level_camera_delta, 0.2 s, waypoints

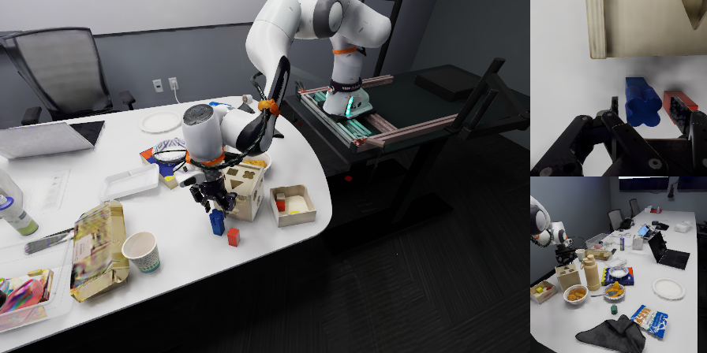R -147 636 517, 0 100 0, 95 0 -31, 59. Camera 732, 0 68 73, 100 0 0

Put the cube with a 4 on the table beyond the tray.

R500498500499500501499
